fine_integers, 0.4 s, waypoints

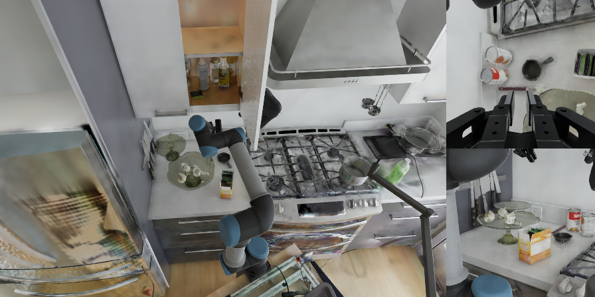R 536 -28 430, 34 -46 -82, -78 35 -52, 15. Camera -434 442 1503, 59 -32 -74, -48 -88 0
53577,-2839,43029,-14998,25273,-9196,1474

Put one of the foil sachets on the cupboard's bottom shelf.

44413,-5278,23294,-15261,30057,-6728,1496
